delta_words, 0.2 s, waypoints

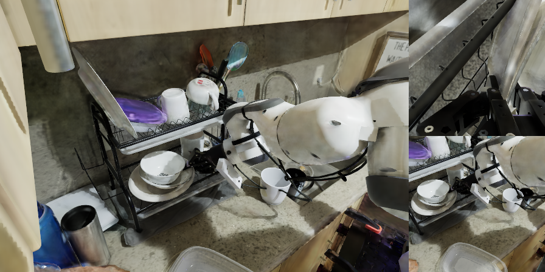R -59 549 659, -85 51 10, -52 -83 -22, 17. Camera 816, 0 53 85, 100 -1 0

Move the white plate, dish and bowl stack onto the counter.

R left 10 up 30 away 3 tipnear 1 tipleft 6 close 17
